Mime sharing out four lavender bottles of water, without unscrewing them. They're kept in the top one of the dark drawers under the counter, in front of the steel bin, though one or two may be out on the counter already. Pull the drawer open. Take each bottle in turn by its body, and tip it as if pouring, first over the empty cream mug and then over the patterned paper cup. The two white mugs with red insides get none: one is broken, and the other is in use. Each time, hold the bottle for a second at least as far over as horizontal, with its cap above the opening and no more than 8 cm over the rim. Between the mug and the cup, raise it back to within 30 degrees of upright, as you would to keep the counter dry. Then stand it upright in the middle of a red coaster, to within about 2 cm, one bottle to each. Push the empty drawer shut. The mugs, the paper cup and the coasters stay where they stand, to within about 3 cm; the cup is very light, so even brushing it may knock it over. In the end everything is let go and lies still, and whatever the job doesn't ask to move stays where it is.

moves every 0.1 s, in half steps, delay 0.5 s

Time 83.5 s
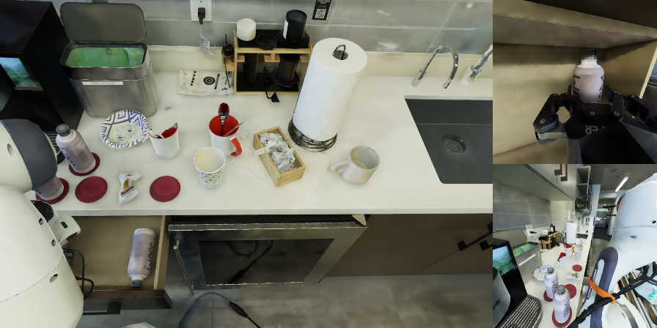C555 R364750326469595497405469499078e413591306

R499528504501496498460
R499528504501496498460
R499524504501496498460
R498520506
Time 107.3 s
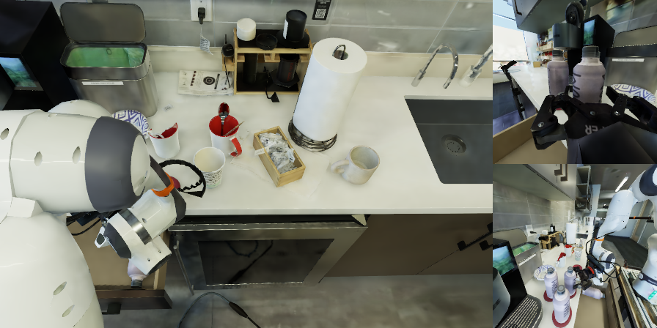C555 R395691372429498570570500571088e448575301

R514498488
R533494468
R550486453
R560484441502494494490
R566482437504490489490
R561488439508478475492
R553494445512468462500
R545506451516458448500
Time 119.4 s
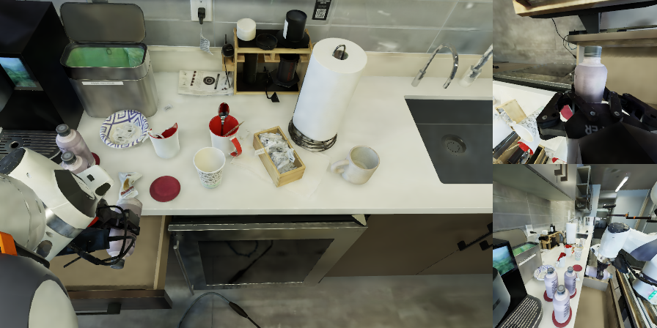C555 R433700331531595504405531498064e448556250

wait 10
R512496502498506506490
R524494505498512512490
R557484514494528525490
R586472521492540537490
R611462526493550550490
R621454527493556555490
R623452524493558556490
R619452522491558556490
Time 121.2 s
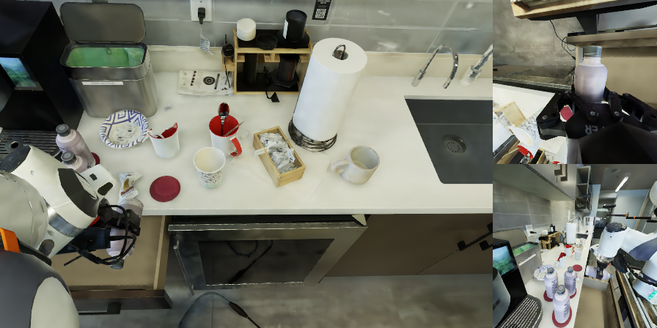C555 R434700331528596501404528502064e449556250

R616452524490558558490
R618454526488560557490
R623460528487560555490
R628468532485560554490
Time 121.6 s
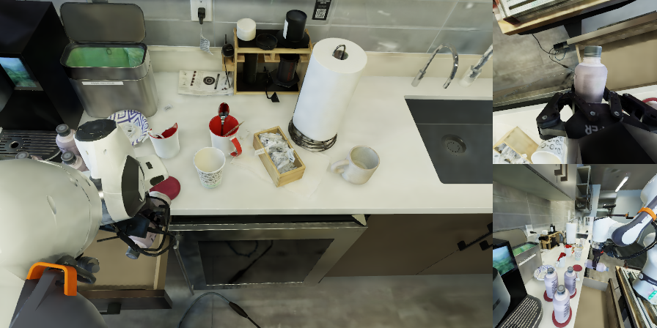C555 R449696335503600492404505526064e455557249

R632474533484558552490
R636480534482558551490
R642486534480556550490
R645494533478556550490
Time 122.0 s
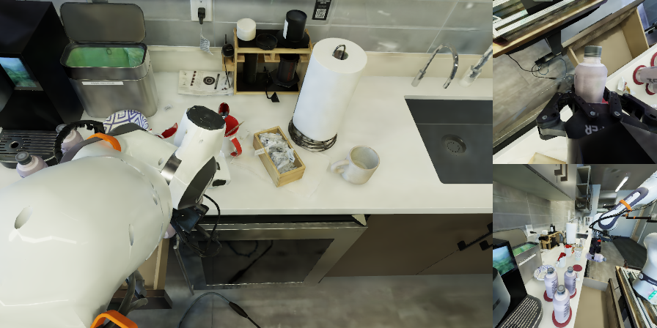C555 R465688338469595492419478555064e461558250

R647502531476556549490
R648508530476556551490e578606671
R647510527477556554490e605614640
R645508526476556557490
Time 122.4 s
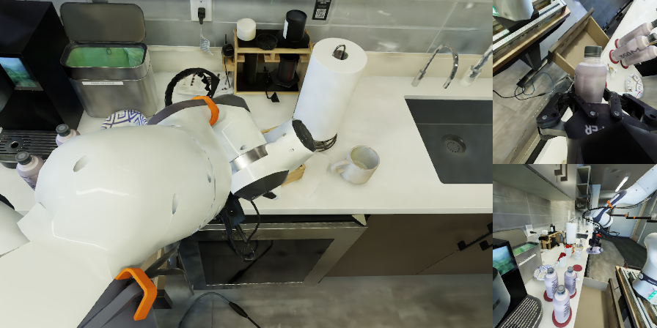C555 R481681343439579502451459577064e462559264

R643506526473558559490
R641506525473556561490
R639504525472556563490
R635502523474556563490
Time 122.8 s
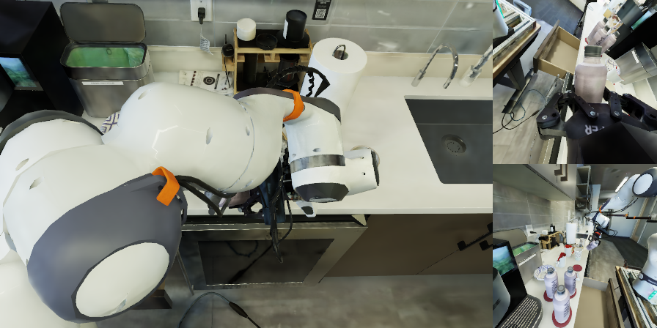C555 R499676349422559519488455588064e466569287

R635502523473556565490
R634500521475556566490
R631498522475554568490e579554468
R627498523474554569490e566542464
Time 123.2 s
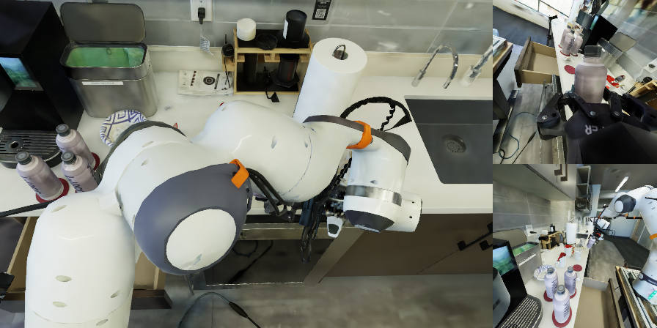C555 R518675355416536541527462588064e482583298

R619496529469548572490
R615496536465544573490
R605502547458538575490
R596504555453532577490
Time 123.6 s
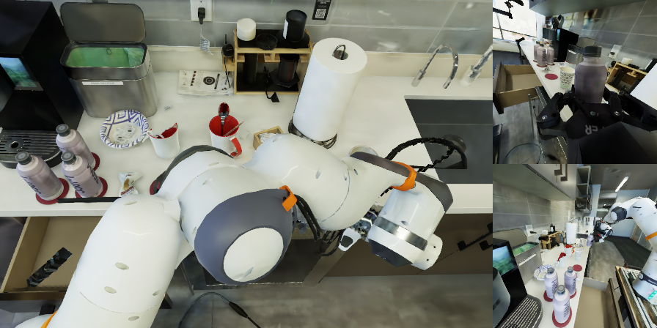C555 R536674361424514564561481577064e496595298

R588506559450526579490
R588508561450524581490
R586510558449524583490
R585512556448522584490
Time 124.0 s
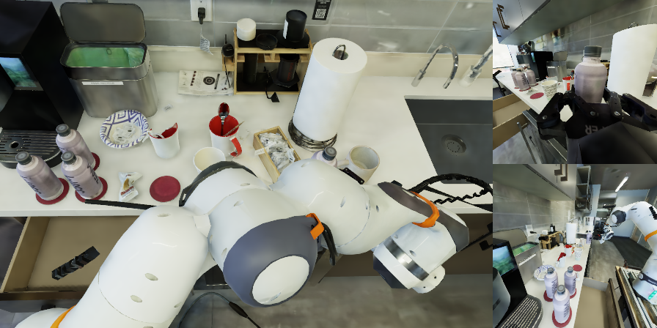C555 R551671366438498579578507562064e503599295

R578518545450520585490
R570522537452518586490
R558528522454514586490e517510486
R548534513455512589490e519510485
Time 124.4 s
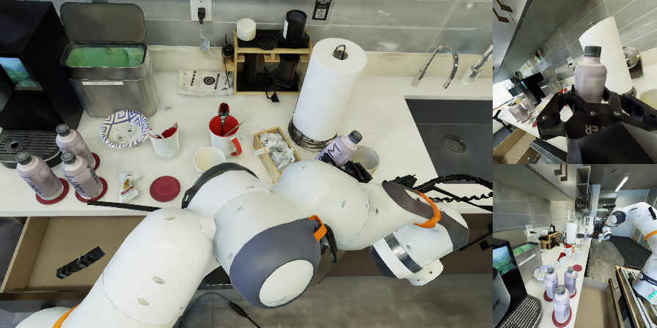C555 R563668378452494588574550544064e504601295

R536538499460508588490
R524542489462506589490
R517544484465504579490
R516544484468504570490
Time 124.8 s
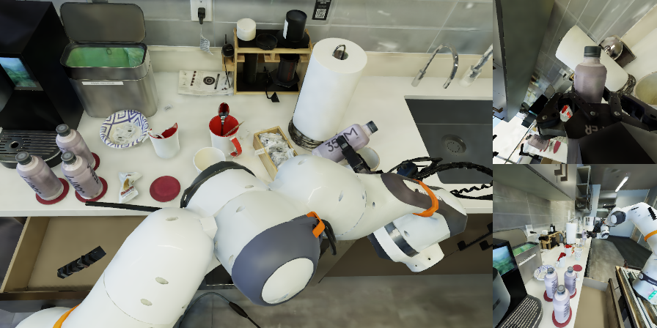C555 R571667387461496592551582525064e504602296

R516540484473504552490
R516534484477504539490
R516530484481504526490
R516528484484504518490
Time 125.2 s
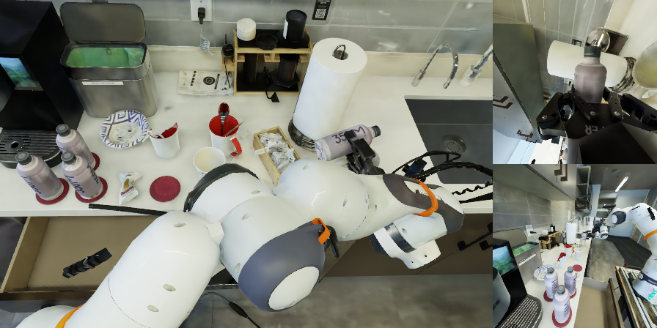C555 R574668389464495593513599511064e506603295

R516528484486504512490
R515528486486504510490
R511524485489502507490
R505516489492500506490
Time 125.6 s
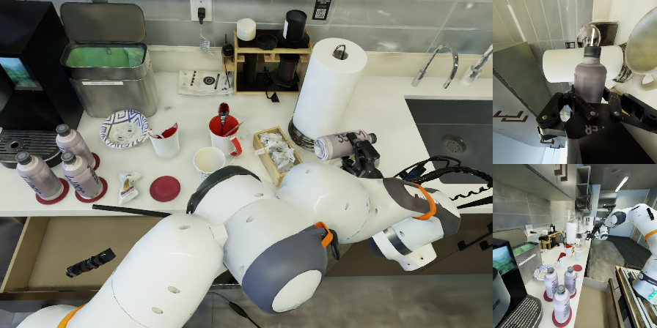C555 R574670389465494593491600503064e506604294

R502508494
hold
R497500503
R497498503
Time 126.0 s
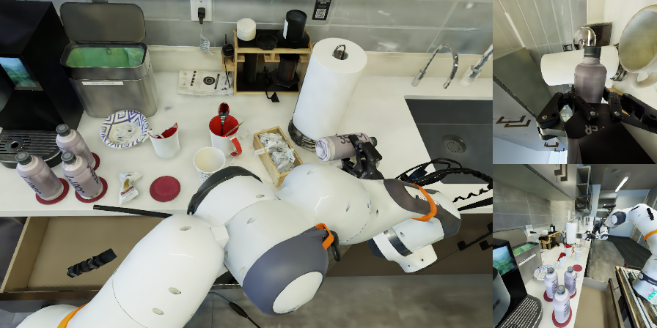C555 R575672388467496594486599499064e507604294

hold
hold
hold
R500496500503500490490
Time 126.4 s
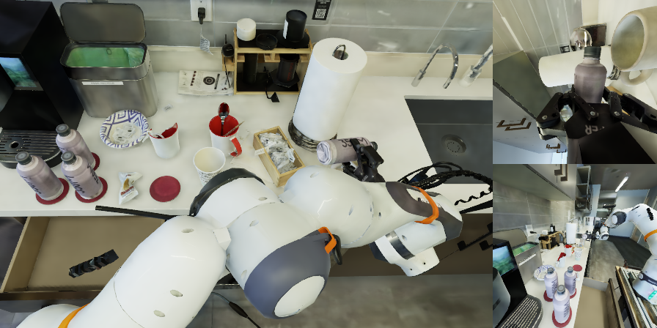C555 R576674387467498594483598496064e507604293

R502494501505500483490
R504490501512500462490
R506486502518500443490
R503482499522502429490
R499480497523502419490
R481476494524502417490
R463470492524502415490
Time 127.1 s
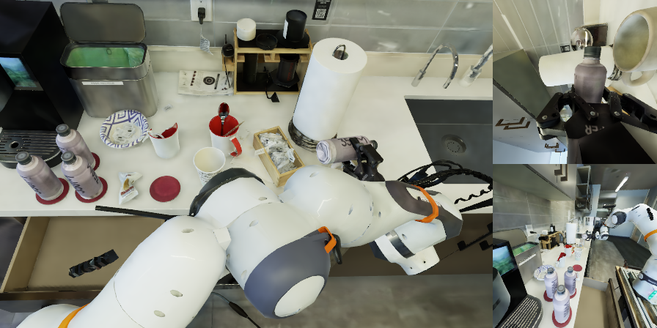C555 R576674387466498594485599497064e507604293

R431464487524502417490
R406460479524504417490
R379454471523504419490
R360450465523506421490e401366461
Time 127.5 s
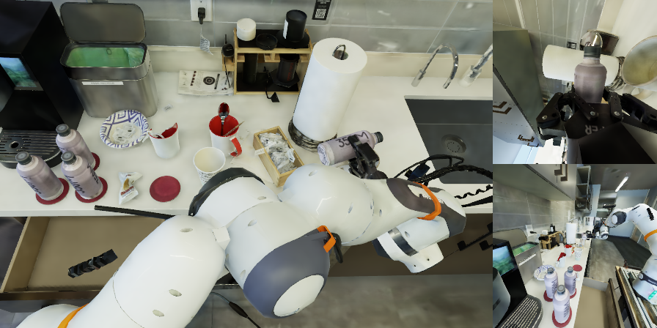C555 R577671388466498594520598509064e507603293

R346446458524508422490e394360444
R338442454526508422490
R333440452526508424490
R331440451526508424490
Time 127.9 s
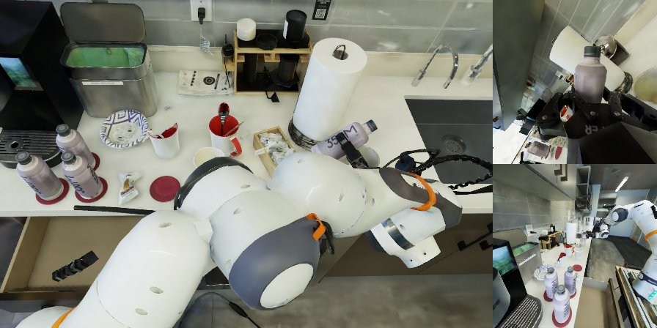C555 R570667388465501593557580521064e501596294

R328448453517506440490
R329456451510506455490
R329474451493504489490
R328488453480504517490
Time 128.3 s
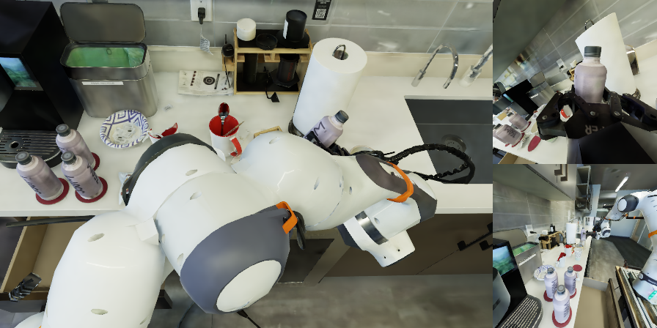C555 R551661386466504594583548528064e489581290

R328498454470504541490
R330504455464506556490
R332506456459506563490
R333506456457506564490
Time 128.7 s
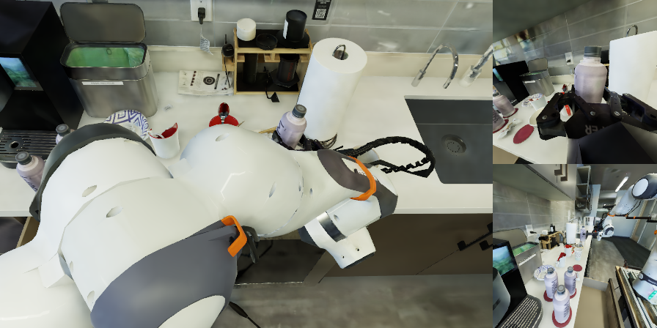C555 R529656383468507594593520530064e475567279

R339506458458506567490
R345506460458506567490
R365510462458506568490
R383512465455506570490
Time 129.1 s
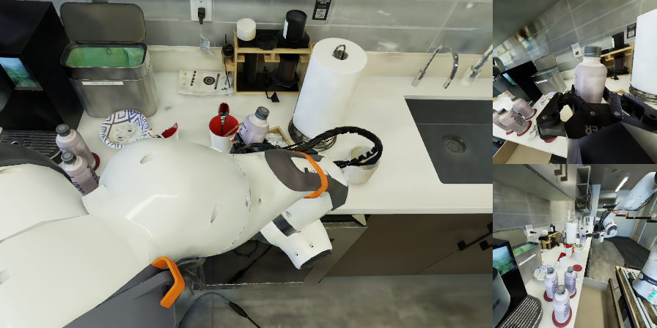C555 R508657380467515593590536526064e465560268

R411514468455506572490
R431518472455506572490
R455520476455504572490
R469522480455504572490
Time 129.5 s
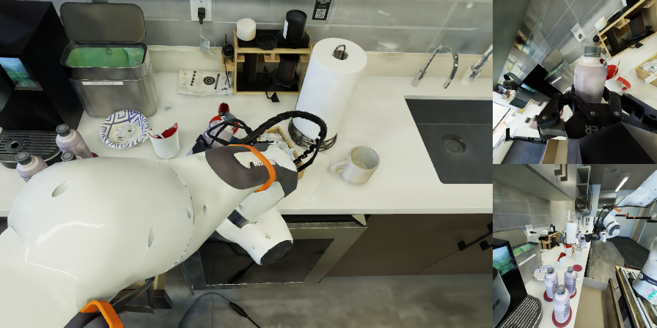C555 R484660377461526588574566513064e457557256

R477520487461502565490
R488518492467502559490
R497514497477502545490
R502508501485502535490
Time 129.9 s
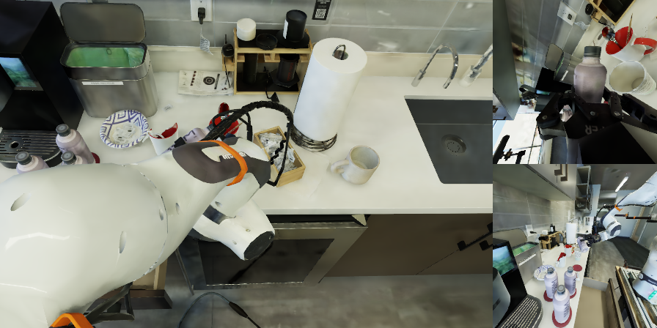C555 R469663374453531582547588494064e454557252

R504502501492500525490
R504498501497500516490
R504494499500500513490
R503492499503500511490
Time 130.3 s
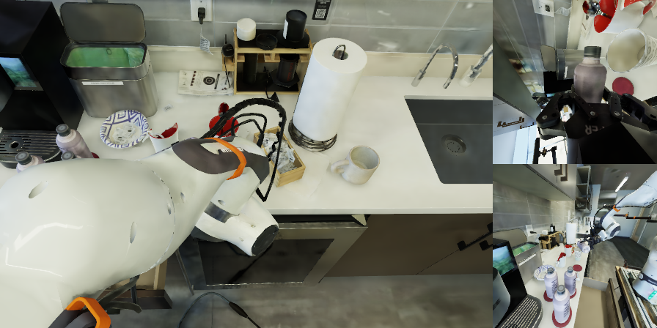C555 R464667371443533575517594471064e455557255

R503492497503500509490
R503494497502500507490
R503498499
hold
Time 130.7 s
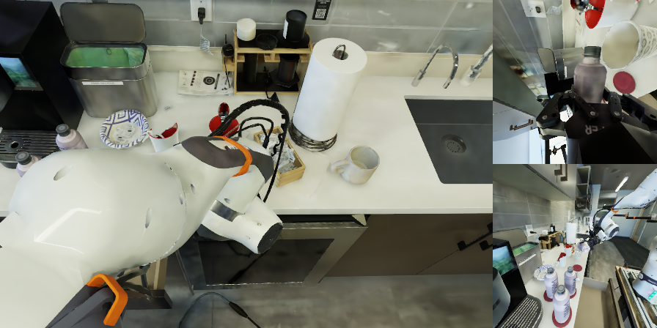C555 R464669371441533574508593465064e456557259

hold
hold
hold
hold
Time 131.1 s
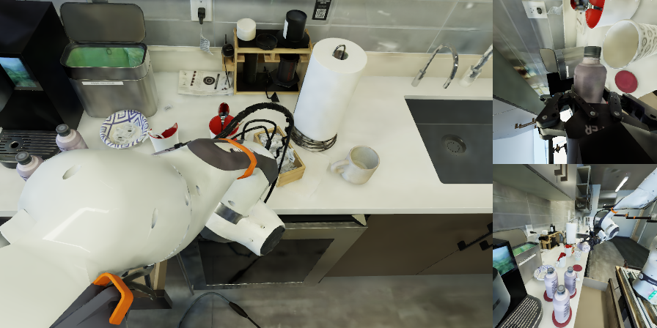C555 R465668371440530574505594466064e457558259

R500496500504500493490
R502494501509500486490
R503486503521500467490
R505480504533502449490
R506472506541504435490
R499468502547504429490
R488466498549504425490
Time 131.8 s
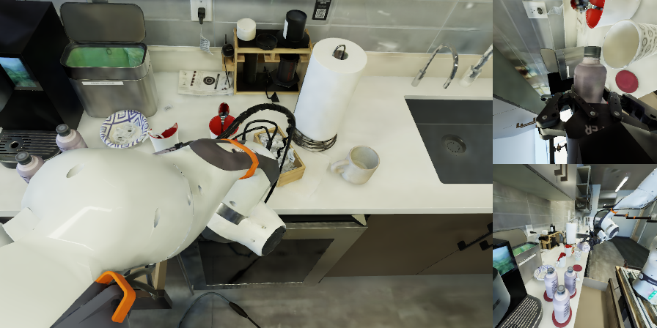C555 R465668371440529574504594466064e457558259

R483468495549504425490
R475470494547504423490
R470472495547504423490
R461474496547504423490
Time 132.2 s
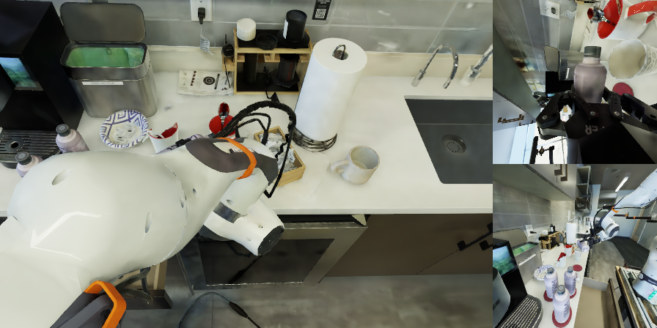C555 R467665373445530578525595481064e456557257

R457478497547506424490
R453480496545506424490
R453482496543506423490
R453496496543506423490
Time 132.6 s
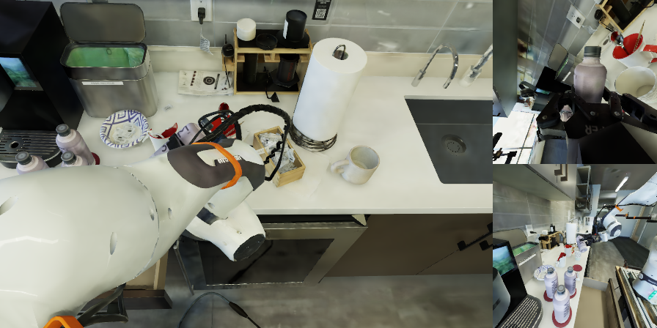C555 R466660376456526586557582504064e453557251

R454508498545504424490
R456556493540504431490
R462604488536504438490
R466648475522504457490
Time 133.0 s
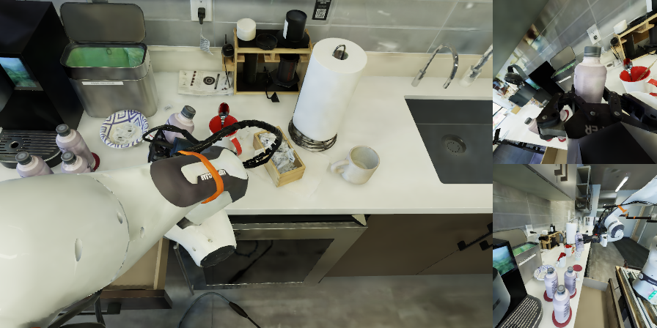C555 R461656378465518592582553521064e450556247

R471672464510506474490
R484664470500506485490
R494644479499506491490
R503608490498506493490
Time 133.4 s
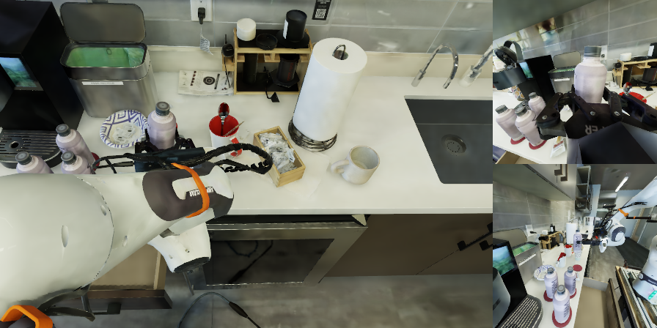C555 R454655380470506595594515529064e449557251

R507578498498506493490
R508550502498506493490
R508530500498506493490
R507518498498504493490
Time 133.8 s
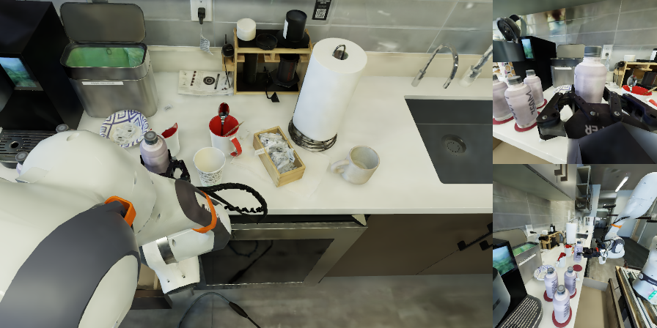C555 R448675375470502595595502530064e455560273

R506512495498504493490
R504510493498504493490
R504510493497504495490
R500510492
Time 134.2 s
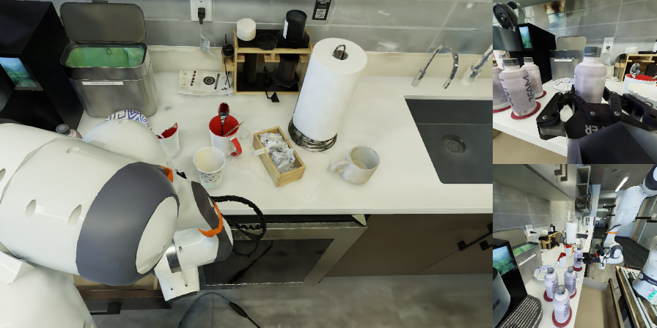C555 R448685375471502596596501529064e460566286

R498508493
R495504494
R495502496
R496500499
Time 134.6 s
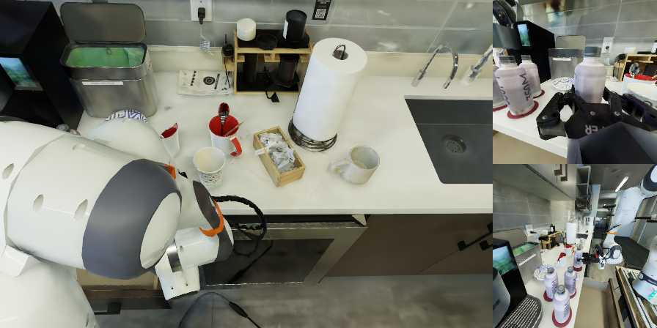C555 R449686376472502596596500528064e460567288

R496498501
R496498501
R496496501
R497496501
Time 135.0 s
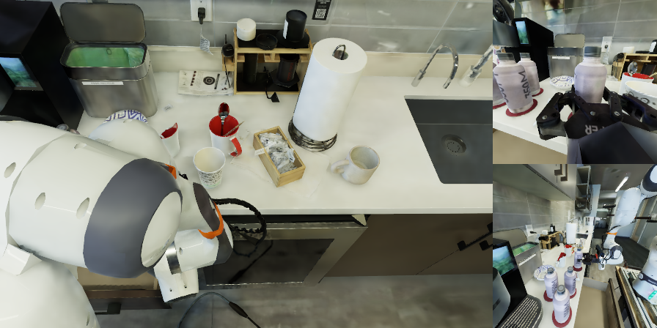C555 R450687375473503596596499527064e460567288

R497496501
R499496502
R499496502
R499496502
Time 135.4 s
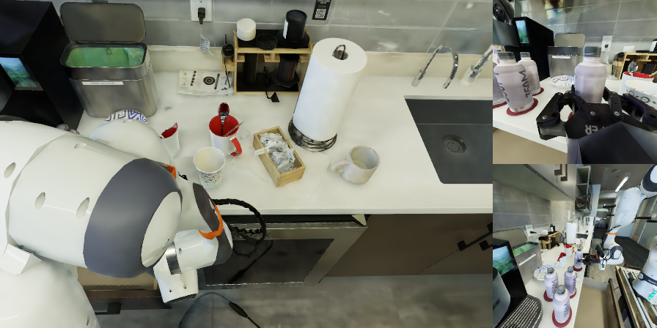C555 R449688374473504596596499527064e460567288

hold
hold
hold
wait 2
R500502500
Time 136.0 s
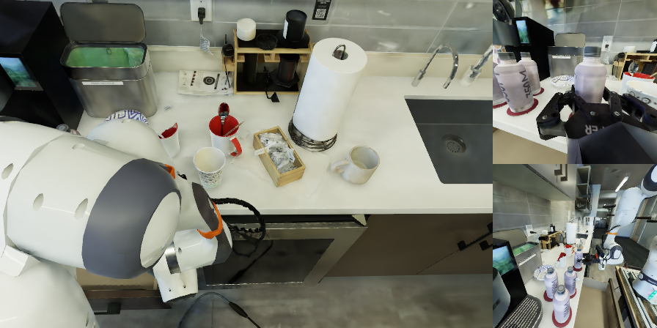C555 R449687375473504596596499528064e460567287

R500504500
R501512503
R501518503
R501526504
R502534507
R501534509
R503530511
R501522511
R501514509
R501510509506500500524
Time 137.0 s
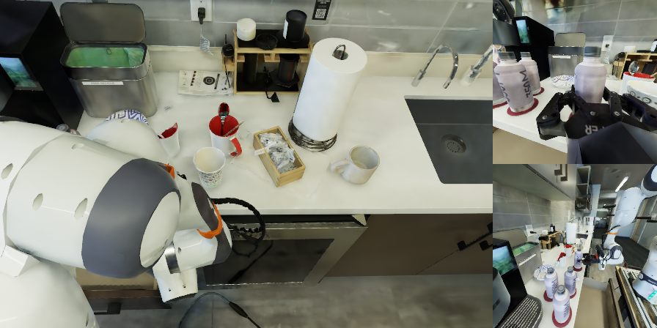C555 R449688374472505596596499528064e460567288

R500508506506500500524
R500508506504500499524
R501510504503500499518
R503508503503500499509
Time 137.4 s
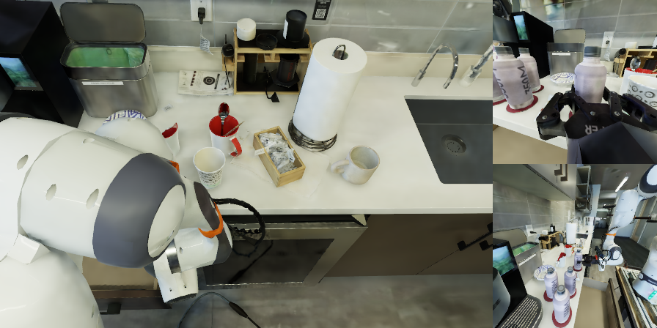C555 R449691375472506596596500528064e461569290

R501504503
hold
hold
R503496499
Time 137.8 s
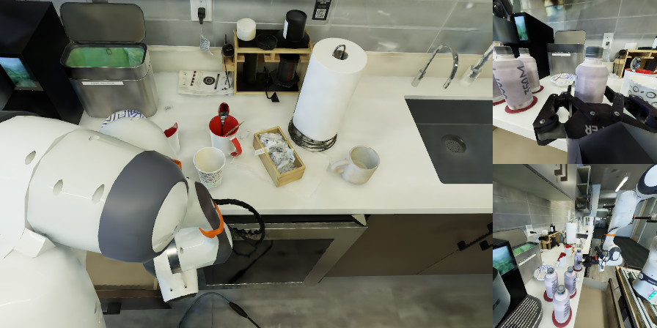C555 R449691375472504596596499528083e461570292

R503496499
R503496499
R503496499
R503496499
